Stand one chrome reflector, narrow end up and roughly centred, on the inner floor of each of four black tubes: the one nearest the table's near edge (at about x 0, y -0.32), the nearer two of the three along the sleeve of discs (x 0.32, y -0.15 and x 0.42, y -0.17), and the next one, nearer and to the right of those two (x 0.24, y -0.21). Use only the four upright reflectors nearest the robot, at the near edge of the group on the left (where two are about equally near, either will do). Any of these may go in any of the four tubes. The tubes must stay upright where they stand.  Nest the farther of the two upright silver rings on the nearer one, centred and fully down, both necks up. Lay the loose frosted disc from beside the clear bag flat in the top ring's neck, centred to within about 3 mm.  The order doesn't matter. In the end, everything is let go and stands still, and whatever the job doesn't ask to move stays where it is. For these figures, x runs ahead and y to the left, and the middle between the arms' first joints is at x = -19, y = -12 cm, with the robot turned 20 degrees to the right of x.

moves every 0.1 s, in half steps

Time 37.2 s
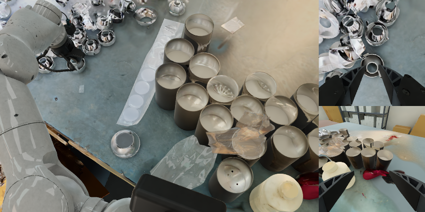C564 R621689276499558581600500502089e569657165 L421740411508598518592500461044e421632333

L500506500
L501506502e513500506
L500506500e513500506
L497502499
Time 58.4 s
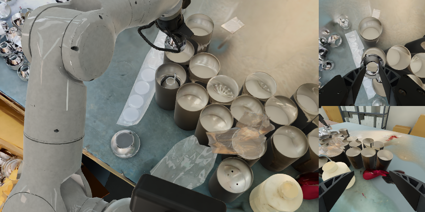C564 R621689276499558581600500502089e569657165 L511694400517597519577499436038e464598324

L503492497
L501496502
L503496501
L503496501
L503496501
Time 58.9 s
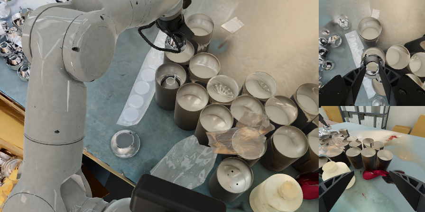C564 R621689276499558581600500502089e569657165 L511693399517597519576500436038e465598323

L503496501
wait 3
L503510503
L508522506
L508532506
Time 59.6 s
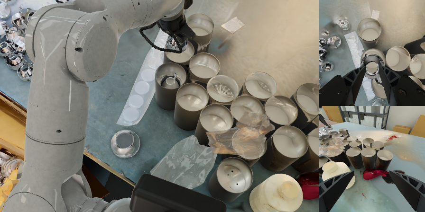C564 R621689276499558581600500502089e569657165 L512695400517596520576500435038e466599324

L508534504
L509532503e525516505
L509532503e528516503
L503534503
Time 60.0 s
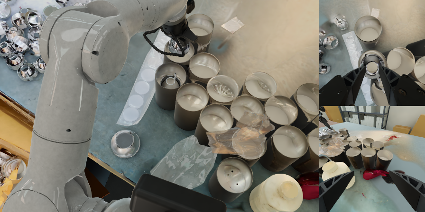C564 R621689276499558581600500502089e569657165 L514701402517596520576500435038e470602325

L500536500
L499534498
L497534499
L497534499
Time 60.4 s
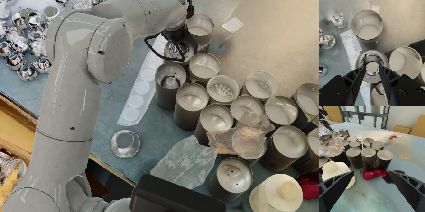C564 R621689276499558581600500502089e569657165 L514706402517596520576500435038e471605326

L497532497
L497528499
L497518497
L499518498
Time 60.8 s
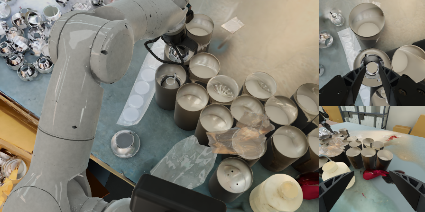C564 R621689276499558581600500502089e569657165 L514710402517597520576500435038e471607328

L499520498
L497522499
L497520499
L497518499
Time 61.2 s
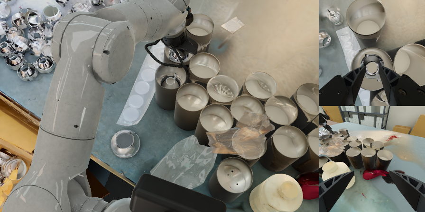C564 R621689276499558581600500502089e569657165 L514713402517597520576499435038e471608328

L497516499
L497516499
L497514499
L497514499
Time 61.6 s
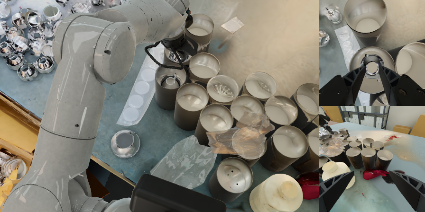C564 R621689276499558581600500502089e569657165 L514716401517597520576499435038e472609329

L500512500
L500512500
L498510501
L497510499
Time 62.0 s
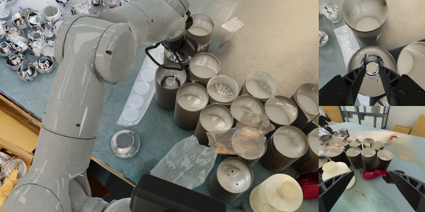C564 R621689276499558581600500502089e569657165 L514717402517597520576499435038e472610329

L497510499
L497510499
L497510499
L497510499
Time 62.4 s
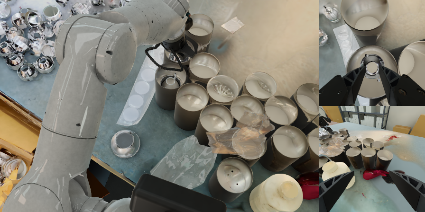C564 R621689276499558581600500502089e569657165 L514718401517597520576499435038e472611330

L497508499
L497510499
L497510499
L497510499
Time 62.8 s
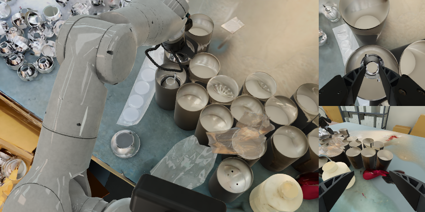C564 R621689276499558581600500502089e569657165 L514719401517597519576499435038e472611330

L498508501
L498508501
L497508499
L497506499
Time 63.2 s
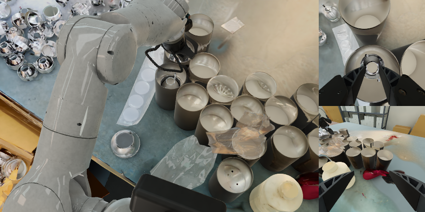C564 R621689276499558581600500502089e569657165 L514720402517597520576500435038e472612330

L499504498
L499504498
L497504499
hold
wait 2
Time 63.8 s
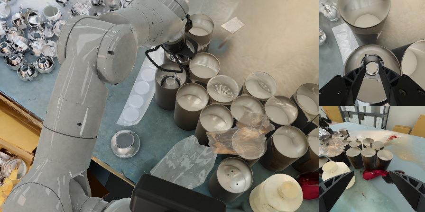C564 R621689276499558581600500502089e569657165 L514720401517597520576500435038e472612330

L500502500500500500514
L500500500500500500506
hold
hold
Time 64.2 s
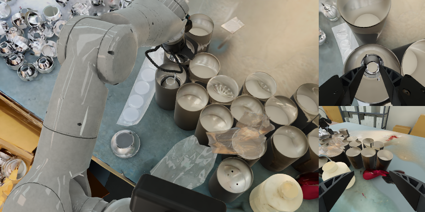C564 R621689276499558581600500502089e569657165 L514720401517597519576500435045e472612330

hold
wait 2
L500488500
L500476500
L501468502
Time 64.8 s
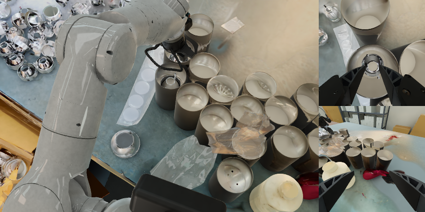C564 R621689276499558581600500502089e569657165 L514718401517597519576500436045e472611329

L502468499
L502468499
L502468499
L502476499
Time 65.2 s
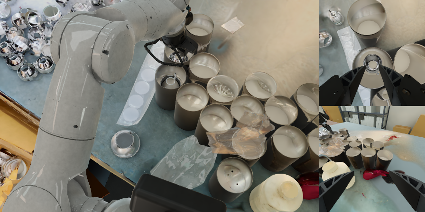C564 R621689276499558581600500502089e569657165 L514712402517597520576500436045e471607328

L502478499
L501474497
L502468499
L503468501
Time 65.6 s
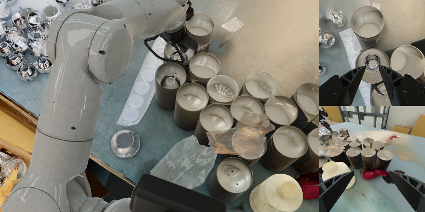C564 R621689276499558581600500502089e569657165 L513707401516597519576500436045e471605326

L503468501
L503466501
L503476501e511488488
L503488501e511492490
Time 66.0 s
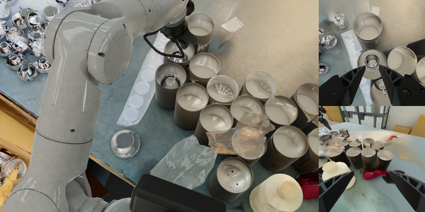C564 R621689276499558581600500502089e569657165 L514702401517597519576499436045e471603325

L501496502
hold
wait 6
L479504513500494500500e491504505
L420514547498478494500e467518523
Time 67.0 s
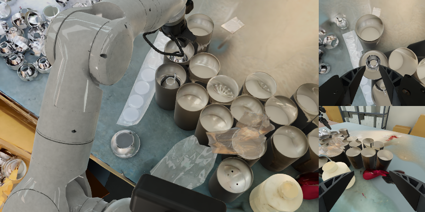C564 R621689276499558581600500502089e569657165 L511701404518596520579499438045e469604326

L331538582493458492500e432538543
L243564595491442492500e399560553
L172588576491432497500e378576552
L283564532492456501500e421550528
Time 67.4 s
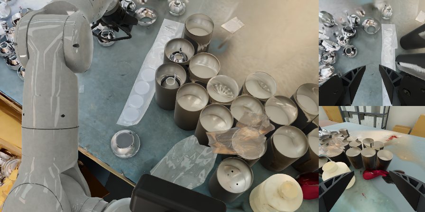C564 R621689276499558581600500502089e569657165 L462712420514597522596493471045e451614334

L268568503492456502500e418554518
L205574485494448506500e397568512
L262564471492460509500e420552507
L304554452492468509500e434546498
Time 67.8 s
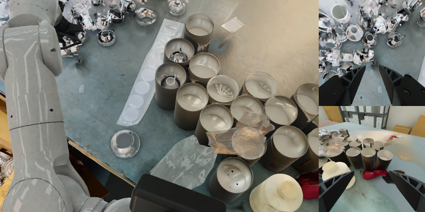C564 R621689276499558581600500502089e569657165 L417723418505598522600495500045e436624336

L305542447494468508500e432544492
L320542438493472511500e440538490
L427520469497488503500e475516495
L485506492
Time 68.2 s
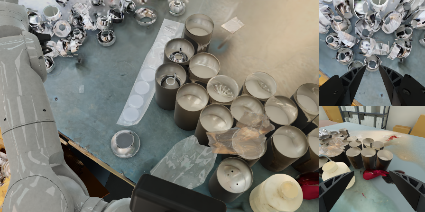C564 R621689276499558581600500502089e569657165 L392728411498598520599500514045e427629335

L499504496
L499504496
L499504496
L499502496
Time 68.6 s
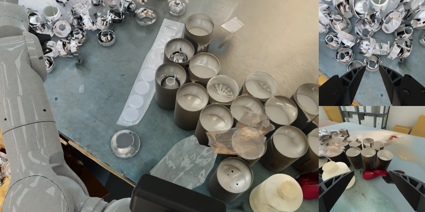C564 R621689276499558581600500502089e569657165 L392728411498598519599500514045e427630335

hold
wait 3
L500510500500504500500
L500520500500508500500
L502524499500510500500
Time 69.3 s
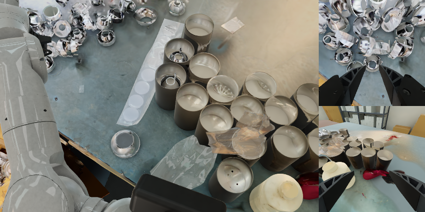C564 R621689276499558581600500502089e569657165 L392731410498598519599500510045e427631335

L501522497498508501500
L502520499500508500500e486512496
L502520499500506500500e484510495
L503516501502504499500
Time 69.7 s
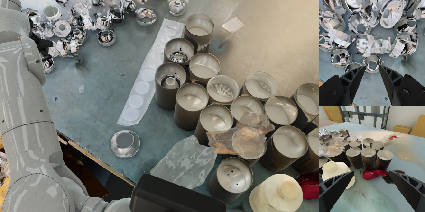C564 R621689276499558581600500502089e569657165 L392734410499598519600500505045e425634335

L503514501500506500500
L501514497
L500512500500504500500
L500510500
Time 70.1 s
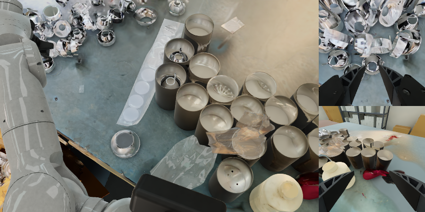C564 R621689276499558581600500502089e569657165 L392736410499598519600500503045e425636335

L502510499
L502510499
L502510499
L501508502
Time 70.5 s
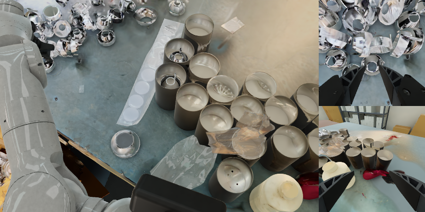C564 R621689276499558581600500502089e569657165 L392738410499598519600500502045e425637335

L501506502
L500508500
L500508500
L500506500
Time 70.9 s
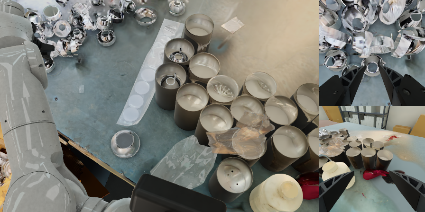C564 R621689276499558581600500502089e569657165 L392739410499598519600500502045e425638335

L503506501
L503506501
L501506502
L501506502
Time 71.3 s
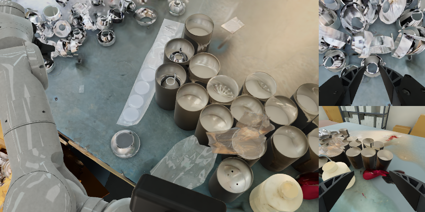C564 R621689276499558581600500502089e569657165 L392740410499598519600500502045e425639335

L500508500
L500508500e491506497
L501506502e490504495
hold
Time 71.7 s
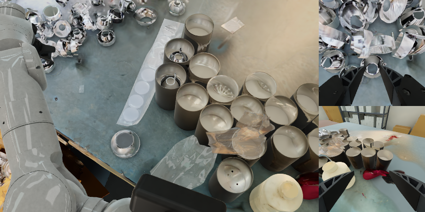C564 R621689276499558581600500502089e569657165 L392741410500598519600500502045e424639335

hold
hold
hold
L500500500500500500495
L500500500500500500495
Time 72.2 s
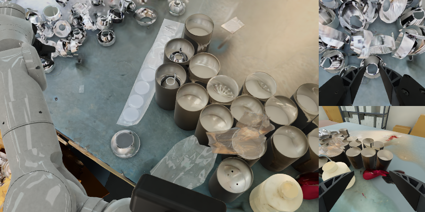C564 R621689276499558581600500502089e569657165 L392741410500598519600500502042e424640335

L500500500500500500490
L500500500500500500490
L500500500500500500490
L500500500500500500495
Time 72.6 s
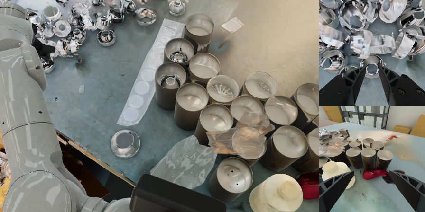C564 R621689276499558581600500502089e569657165 L392741410500598519600500502037e424639335

L500500500500500500495
L501488497500500500495
L503476497500500500505
L504466501
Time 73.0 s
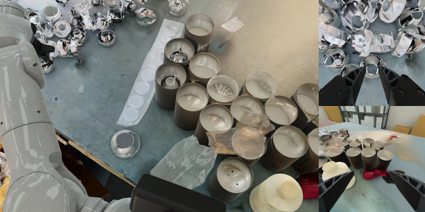C564 R621689276499558581600500502089e569657165 L392739409499598519600500502037e424636334

L505466503
L505466503
L505466503
L505470503
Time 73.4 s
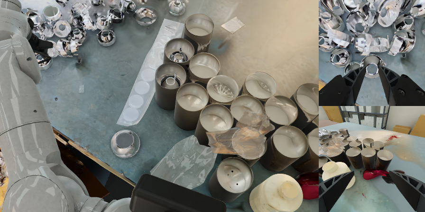C564 R621689276499558581600500502089e569657165 L392733409499598519600500502037e423631334

L506470500
L506468500
L505466503
L505466503
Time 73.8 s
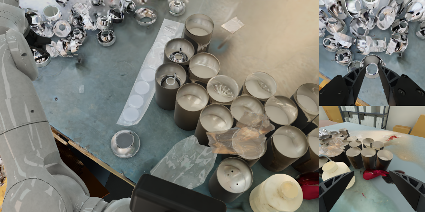C564 R621689276499558581600500502089e569657165 L393727409499598519600500502037e423626332

L506466500
L506466500
L506470500
L504482501
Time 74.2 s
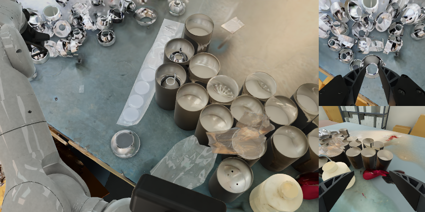C564 R621689276499558581600500502089e569657165 L394722408500598519600500502037e424622331

L503492501
hold
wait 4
L525496507499504498500e507496502
L591484521502516493500e526480502
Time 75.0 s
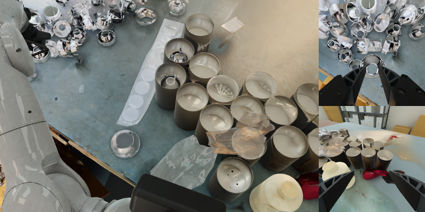C564 R621689276499558581600500502089e569657165 L398721409501598519600499500037e426620331

L682466536506534487500e549456501
L763442533509552482500e572434496
L817422505509566482500e590418486
L702446494506542492500e559446487
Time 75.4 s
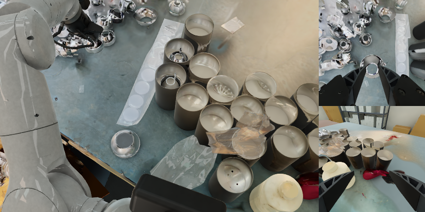C564 R621689276499558581600500502089e569657165 L447710413518596520593490465037e439608330

L709442462504548494500e564442475
L767434410506570498500e585424458
L707444431507552496500e566442464
L671456403505550503500e563446455
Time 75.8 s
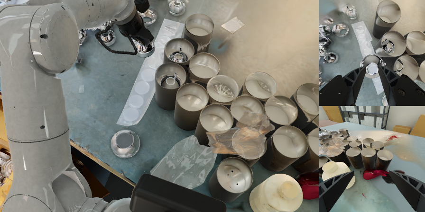C564 R621689276499558581600500502089e569657165 L488700399526595515574490433037e453596323

L685468350506566511500e578440437
L694472314506578513500e592436420
L624494330506564517500e576452423
L570504366504548518500e556468438
